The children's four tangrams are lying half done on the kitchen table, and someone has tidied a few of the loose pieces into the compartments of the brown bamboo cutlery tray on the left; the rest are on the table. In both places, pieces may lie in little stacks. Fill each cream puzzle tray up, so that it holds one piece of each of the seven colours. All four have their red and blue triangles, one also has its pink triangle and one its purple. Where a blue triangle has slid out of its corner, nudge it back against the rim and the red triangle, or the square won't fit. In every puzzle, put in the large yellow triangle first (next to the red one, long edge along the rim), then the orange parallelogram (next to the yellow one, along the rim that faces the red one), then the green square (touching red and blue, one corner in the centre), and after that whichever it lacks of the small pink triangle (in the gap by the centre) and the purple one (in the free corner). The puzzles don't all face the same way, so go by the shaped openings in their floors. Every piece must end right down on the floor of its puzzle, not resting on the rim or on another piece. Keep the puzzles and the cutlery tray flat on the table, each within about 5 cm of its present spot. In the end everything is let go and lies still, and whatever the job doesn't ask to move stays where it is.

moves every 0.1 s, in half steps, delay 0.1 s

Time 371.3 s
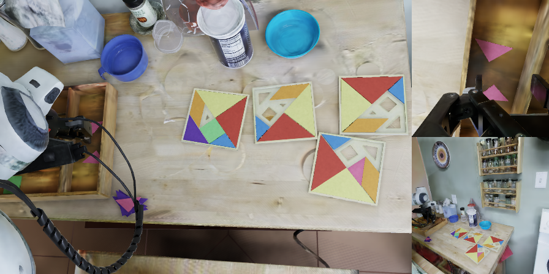C568 R381698316499600502401500487060e432556241

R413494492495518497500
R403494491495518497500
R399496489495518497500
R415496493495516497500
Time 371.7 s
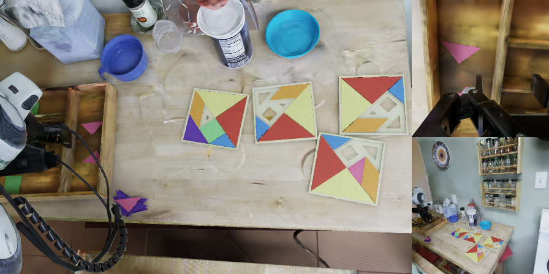C568 R368698315499600502400499494060e428558244

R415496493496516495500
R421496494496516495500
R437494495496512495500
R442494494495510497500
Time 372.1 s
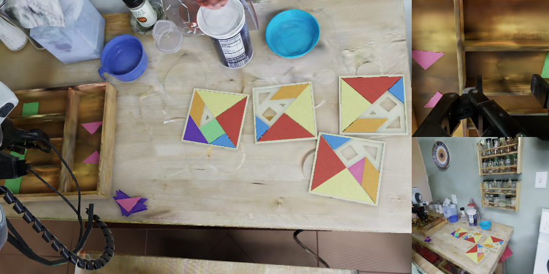C568 R356698314499600502400499501060e423561247

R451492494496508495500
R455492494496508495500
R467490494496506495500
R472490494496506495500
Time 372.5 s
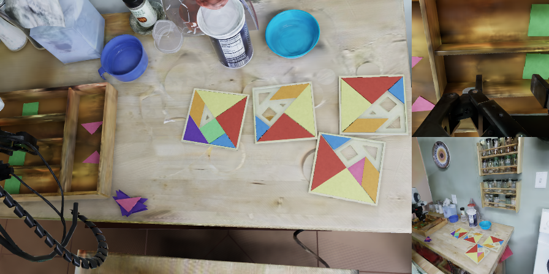C568 R348699314499600502400499504060e419563249

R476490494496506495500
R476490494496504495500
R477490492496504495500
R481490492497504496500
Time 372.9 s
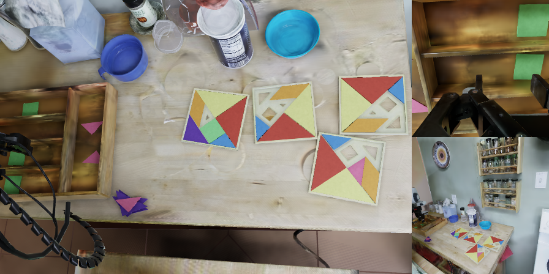C568 R345699314499600501400499506060e418564250

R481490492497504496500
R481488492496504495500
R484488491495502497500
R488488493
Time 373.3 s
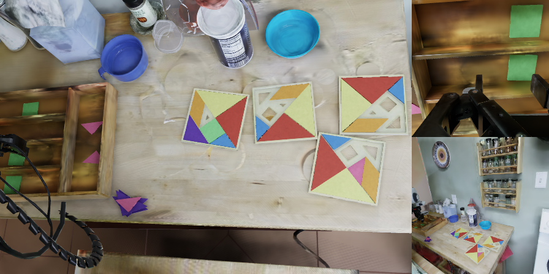C568 R342699313499600502400499507060e417565251

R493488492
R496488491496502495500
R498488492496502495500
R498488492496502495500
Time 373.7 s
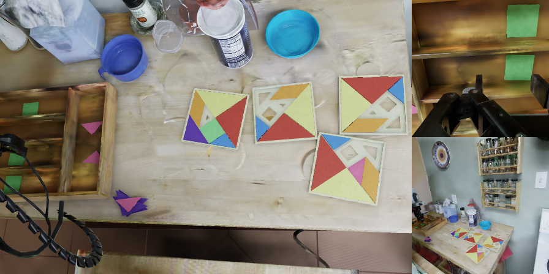C568 R342699314499600501400499507060e416565251

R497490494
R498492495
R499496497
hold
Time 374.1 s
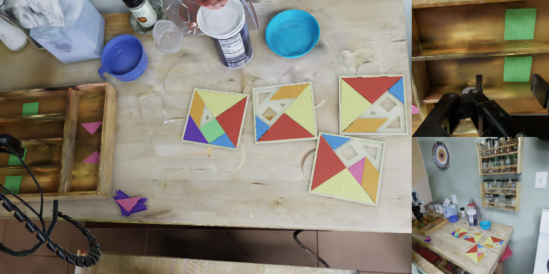C568 R341698313501600500400501507060e416565251

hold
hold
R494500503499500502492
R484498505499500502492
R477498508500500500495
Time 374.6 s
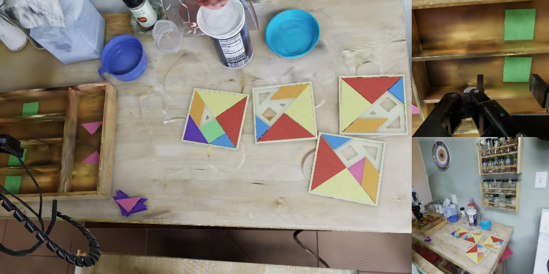C568 R341698313501600500400501507055e416565251

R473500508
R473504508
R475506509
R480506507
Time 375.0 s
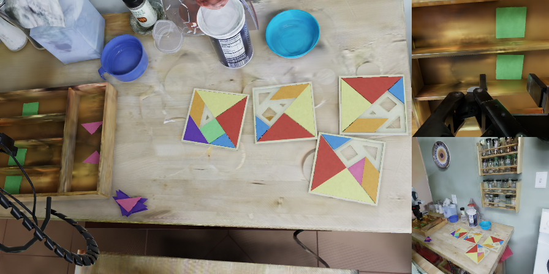C568 R338697314501600499400501508052e415566252

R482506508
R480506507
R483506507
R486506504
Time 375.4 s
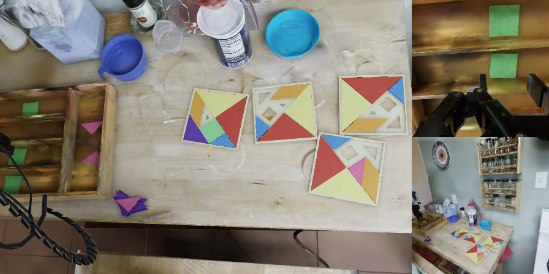C568 R335697314501600499400501508052e414567253

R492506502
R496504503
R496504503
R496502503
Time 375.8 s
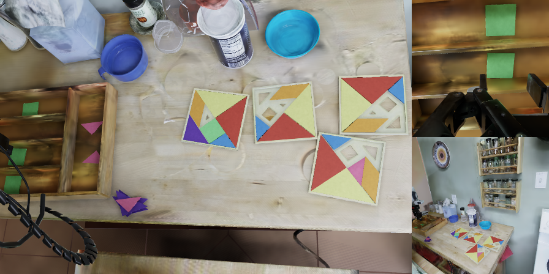C568 R334697315501600499400501508052e413568253

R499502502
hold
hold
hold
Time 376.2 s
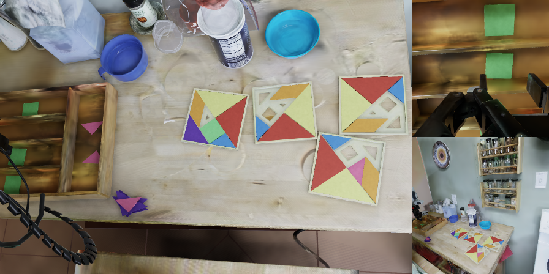C568 R334698315501600499400501507052e412568254

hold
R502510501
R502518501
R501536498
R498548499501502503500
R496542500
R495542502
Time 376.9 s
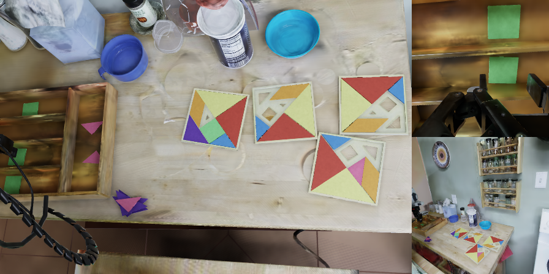C568 R335702314502600498400502508052e411569255

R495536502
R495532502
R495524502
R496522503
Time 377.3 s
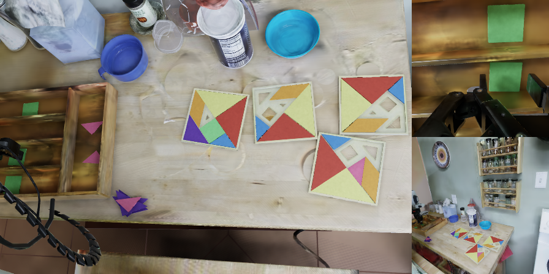C568 R335707314502600498400502508052e409572257

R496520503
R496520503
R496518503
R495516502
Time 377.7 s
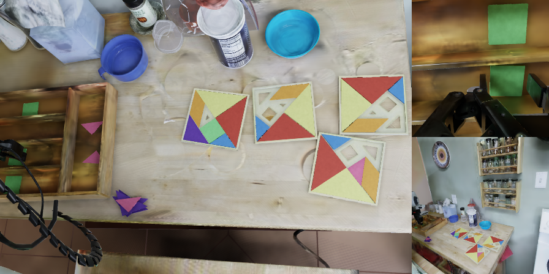C568 R335710314502600498400502508052e408573258

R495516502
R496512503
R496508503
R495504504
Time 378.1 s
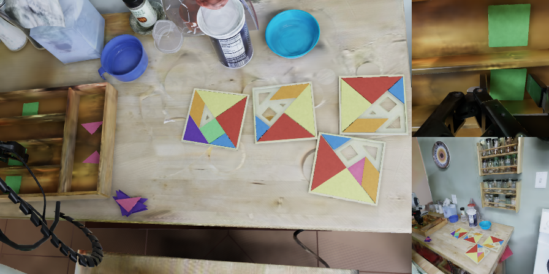C568 R335712314502600498400502508052e408574259

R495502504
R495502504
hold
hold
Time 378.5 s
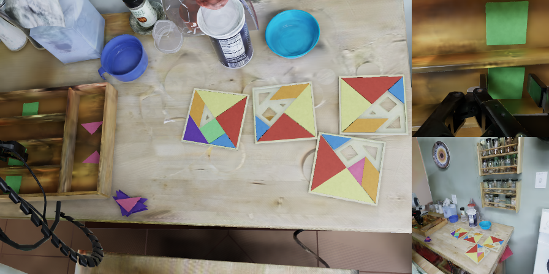C568 R334712314501600499400501508052e408574259

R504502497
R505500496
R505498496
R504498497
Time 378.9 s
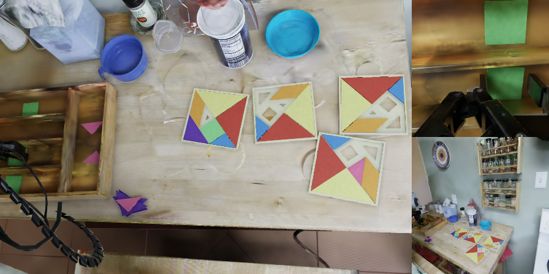C568 R334713314500600500400500508052e407574259

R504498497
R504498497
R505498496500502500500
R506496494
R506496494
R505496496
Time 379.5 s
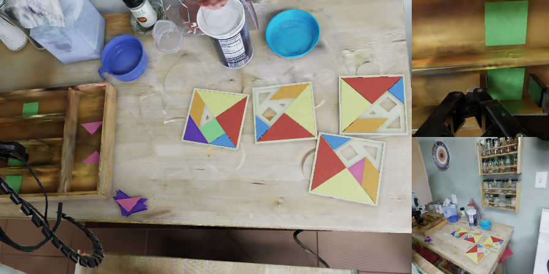C568 R334713314500600500400500509052e408574259

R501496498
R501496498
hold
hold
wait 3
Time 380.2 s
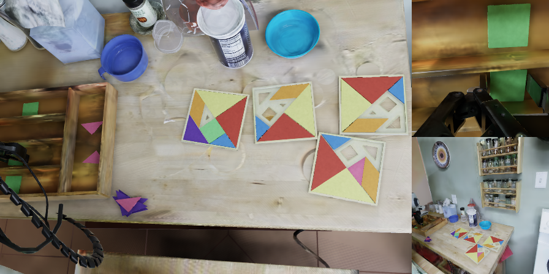C568 R334712314500600500400500509052e408573258

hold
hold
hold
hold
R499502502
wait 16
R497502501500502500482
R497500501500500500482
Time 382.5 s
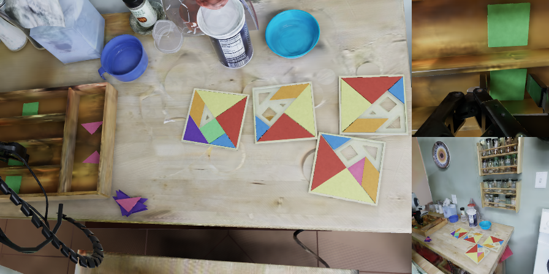C568 R334712314500600500400500509051e408573258

R497500501500502500485
R498502499498502499493
R500502500498500499493
R500502500500500500493
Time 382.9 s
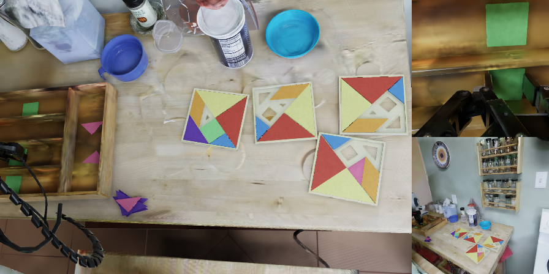C568 R334712314500600500400500509041e408573258

R503494495
R507488492
R507474492
R507460492
R507444490
R507430490
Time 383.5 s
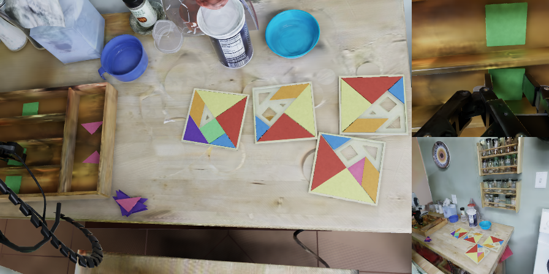C568 R334711314500600500400501510041e408573258

R507422490
R507418490
R519422490
R531430489
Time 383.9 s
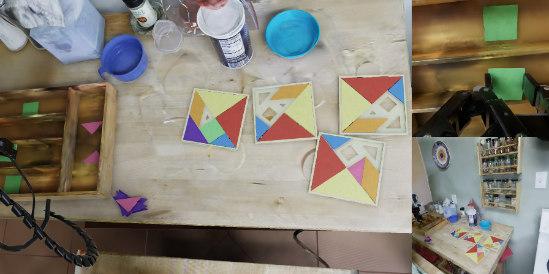C568 R334702314501600500401501511041e411569254

R559448487500492500490
R588466484500490500490
R586480483499490502490
R596488481499490502490
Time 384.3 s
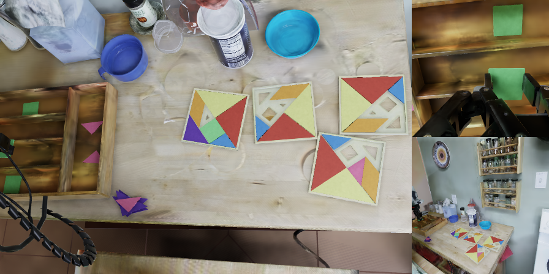C568 R339696314502600500401502510041e415565251

R600490483501488503490
R606492484503486504490
R612494486504486505490
R614492486503486506490
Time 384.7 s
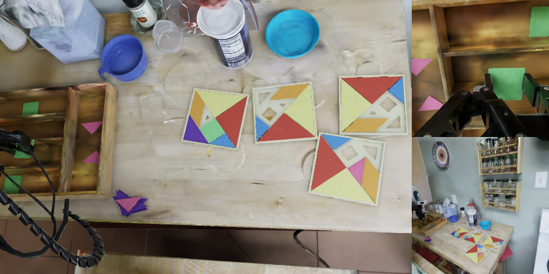C568 R350696313503600498400503508041e420562248

R615492485503486506490
R587490486503488506490
R587490486506486506490
R587492486506486506490
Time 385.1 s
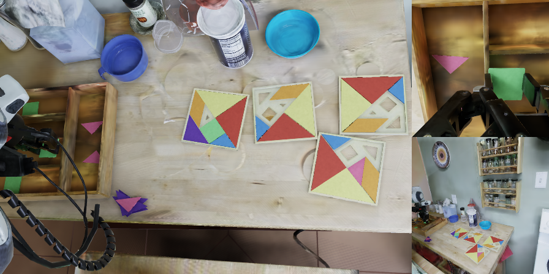C568 R367697313503600497400503504041e426559244

R599494485506484506490
R582492487504486505490
R586490487504486505490
R588490488506486506490
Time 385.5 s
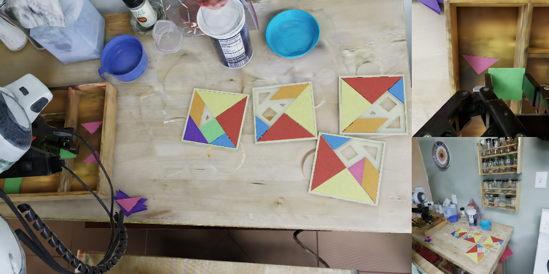C568 R378697312503600497400503500041e431557240

R599492490506484506490
R581492489506486506490
R584492488506486506490
R586492487506484506490
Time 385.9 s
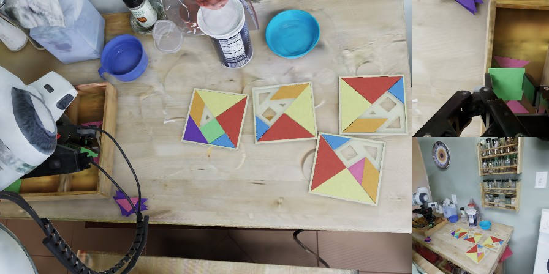C568 R390698311503600497400503495041e435555237

R598494487506484506490
R581494489506486506490
R581492489507486504490
R584492488507484504490
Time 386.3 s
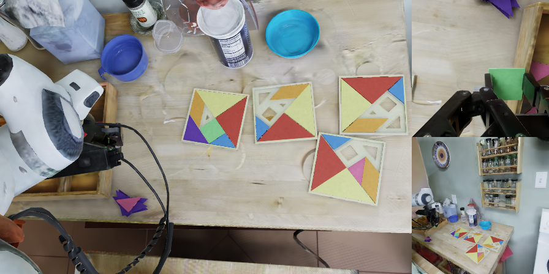C568 R402698311502600496400502491041e439554234

R594494489507482504490
R580494491509484505490
R584494491510482503490
R587494490508482502490
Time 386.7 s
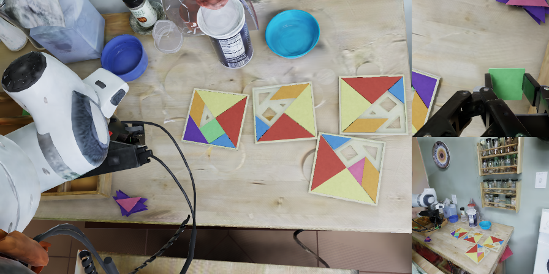C568 R414699310501600496401501487041e442553232

R599494490508480502490
R582494492509482500490
R583494493509482500490
R584496491509480500490
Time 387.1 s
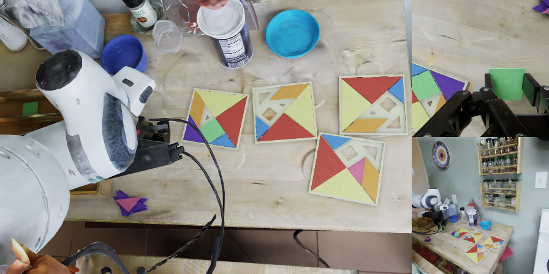C568 R426699309501600496402500482041e445553230

R596498490509480500490
R577496492508482502490
R580498491508482502490
R582498492511482501490
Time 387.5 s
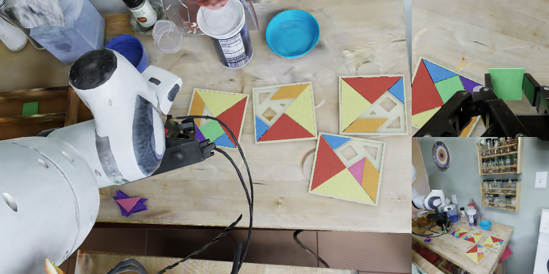C568 R437700309501600496402500478041e448553229

R593500491511480501490
R575498491509482500490
R575498491509482500490
R579498493509482500490
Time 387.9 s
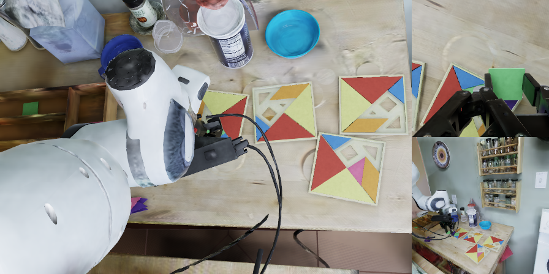C568 R450701308501600496404500473041e450553228

R591500492509480500490
R575500492509484500490
R576504493507484499490
R580506495507482499490
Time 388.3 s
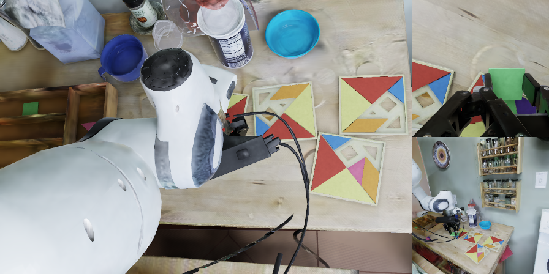C568 R462702307500600497405499468041e453553228

R593508496507480499490
R578506499506482497490
R582506503506484497490
R586506505506484497490
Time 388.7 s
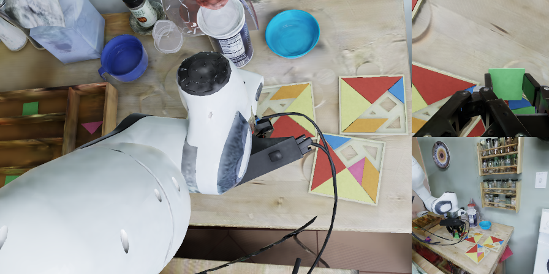C568 R473703305499600497407498464041e454553229

R597508505506482497490
R580506504505486498490
R582506503505486498490
R586508505505486498490
